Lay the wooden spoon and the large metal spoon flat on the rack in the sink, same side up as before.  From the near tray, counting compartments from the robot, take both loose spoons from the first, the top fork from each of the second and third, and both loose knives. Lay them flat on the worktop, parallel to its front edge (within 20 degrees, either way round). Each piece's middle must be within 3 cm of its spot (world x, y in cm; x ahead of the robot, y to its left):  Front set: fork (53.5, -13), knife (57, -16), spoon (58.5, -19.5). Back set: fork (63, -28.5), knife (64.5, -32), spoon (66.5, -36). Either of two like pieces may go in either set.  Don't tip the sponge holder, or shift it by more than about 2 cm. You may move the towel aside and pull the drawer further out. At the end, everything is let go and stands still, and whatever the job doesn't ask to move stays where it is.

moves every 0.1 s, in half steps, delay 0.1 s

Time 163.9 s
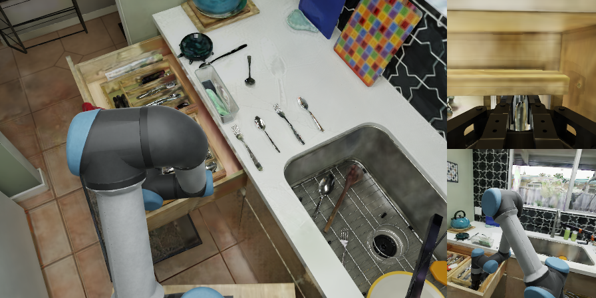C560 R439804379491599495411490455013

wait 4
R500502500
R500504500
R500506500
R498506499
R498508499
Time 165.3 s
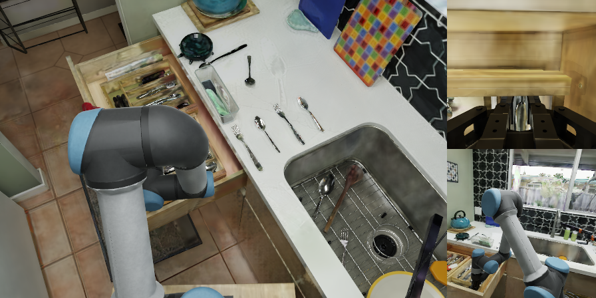C560 R439805380490599496412489455013

R499508497
R499508497
R499508497
R498506499
R498504499
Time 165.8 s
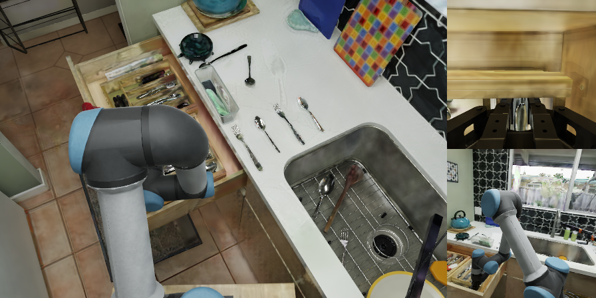C560 R439806379490599495412489455013

R498504499
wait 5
R500498500
R501496498
R501494498
R502492497
R502494497
R504492498
R503492499
R502492501
R500494504
R500494507
R500494507
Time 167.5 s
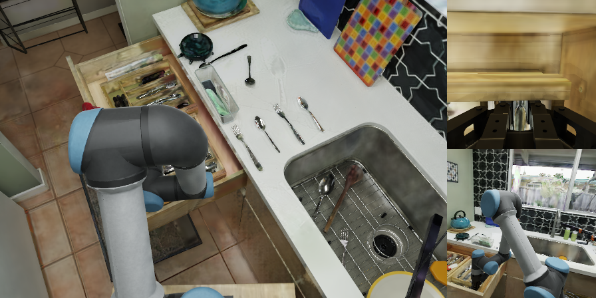C560 R439806379491599495412489455013

R499494509
R498494508
R498494508501500498500
R498496508
R498496508502500497500
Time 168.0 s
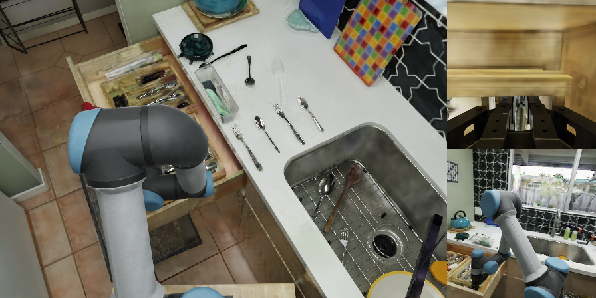C560 R438806380491599495411490455013

R499496509
R499496509502500497500
R500496507
R500498504
hold
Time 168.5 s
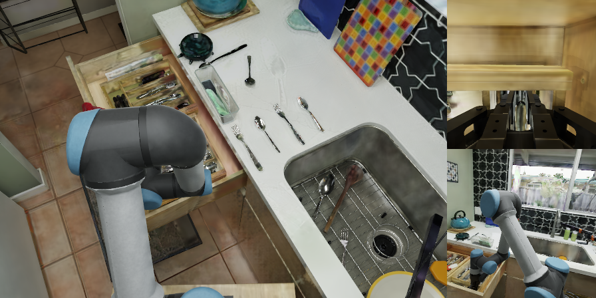C560 R438806381492600496411491455013

hold
R500500500
hold
hold
hold
hold
hold
hold
R500502500
R500504500
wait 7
R499502502
hold
hold
hold
hold
hold
hold
R501500498
R501502498
hold
hold
hold
hold
hold
hold
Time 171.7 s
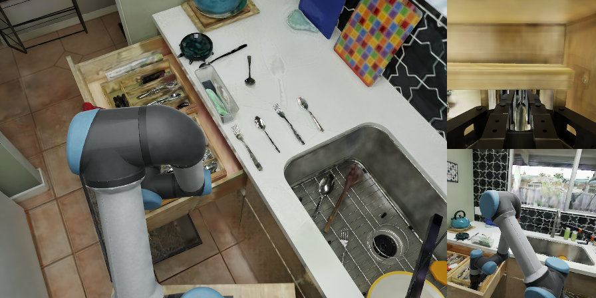C560 R438807382493600496411492455013

R501500498500500500487
R501500498500500500487
R501500498498500499487
hold
R500500500498500499489
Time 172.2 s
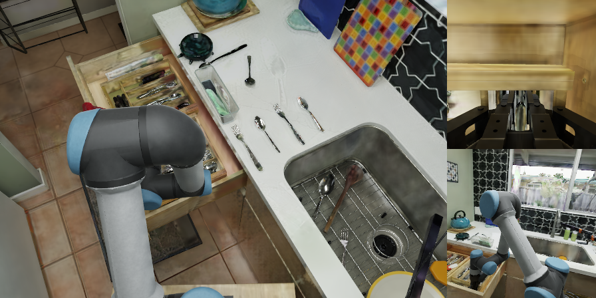C560 R438807381493600496411492455011

R499500502501500498489
R500500500500500500489
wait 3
R500498500
R500494500
R500490500
R500484500
R502474501
R502466504
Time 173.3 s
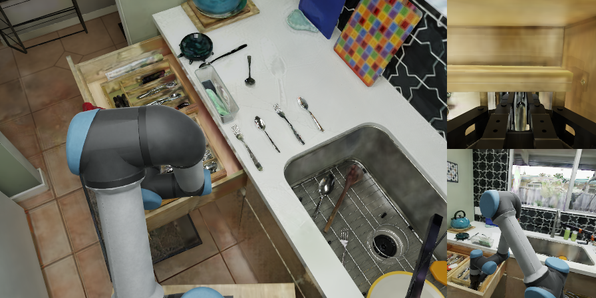C560 R438806381493600495411492455011

R506458506
R509454508
R517454510501500498490
R522454513502500497490
R529462517
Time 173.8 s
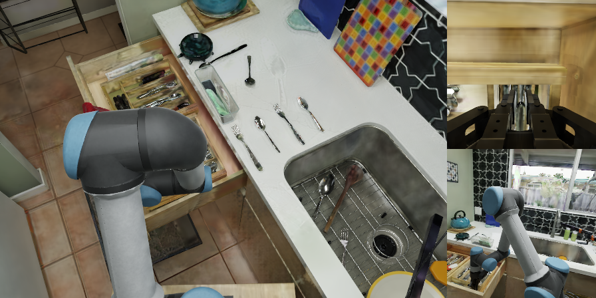C560 R439800382493600495411492455011

R534470520503500495490
R536478521503500495490
R536484521505500496490
R534488520505500496490
R532490521505500496490
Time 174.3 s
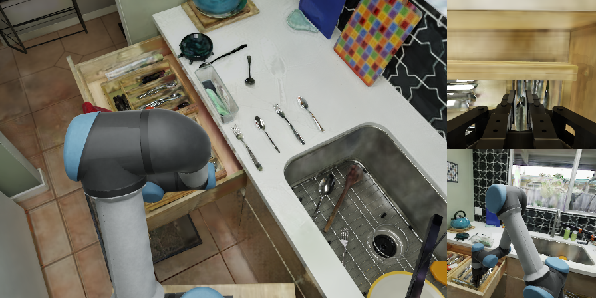C560 R444797384496600497411494455011

R530492520505500496490
R527494518
R523496516
R521496515502500497490
R519498516
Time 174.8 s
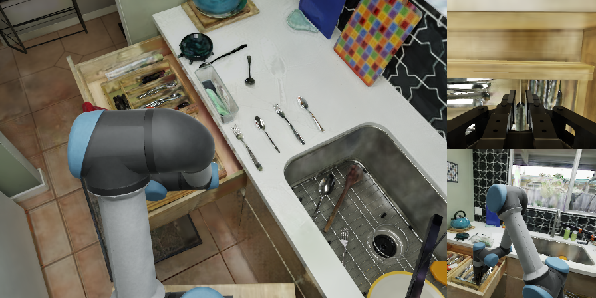C560 R448797386497600498411496454011

R519500516
R518502513502500497490
R516502512
R516502509
R514502508
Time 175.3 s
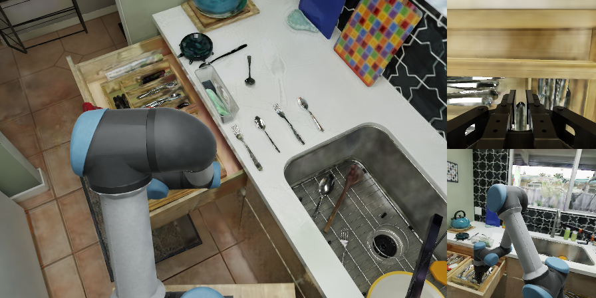C560 R450797388499600499411498454011

R510502506
R509502508
R508504507
R508504507
R508504507503500499490
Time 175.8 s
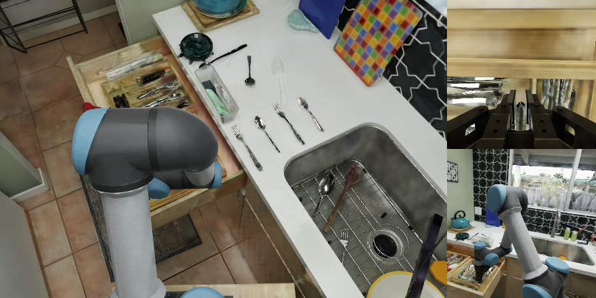C560 R451798388499600499411498454011

R508506507
R508506507
R509506505
R507504504
R506506501
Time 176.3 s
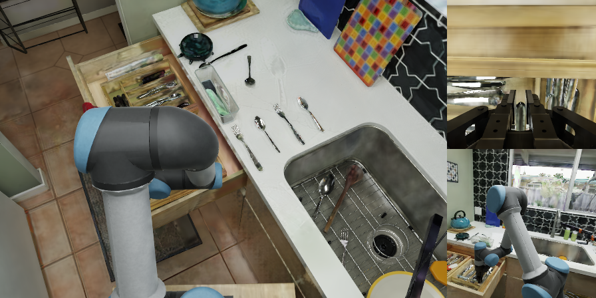C560 R452798389499600500411499454011

R503506502
R503508502
R503506502
R503504502
R503502502
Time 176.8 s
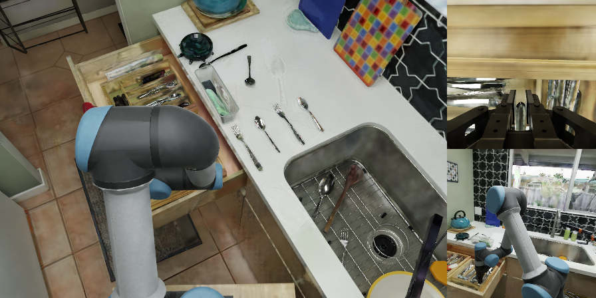C560 R452799389499600500411499454011

hold
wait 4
R500500500501500498514
R500500500501500498512
R498500499501500498512
R498500499500500500512
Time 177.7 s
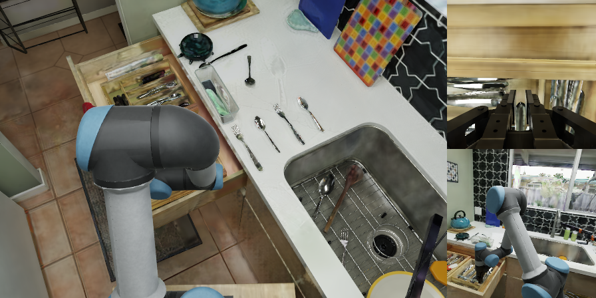C560 R453799389500600500411500454012

R497500498498500499509
hold
hold
hold
hold
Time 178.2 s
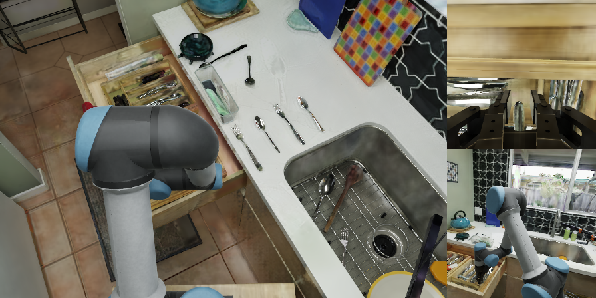C560 R453799389500600500411500454023

hold
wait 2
R500496504
R499490506
R499492506
R499492506
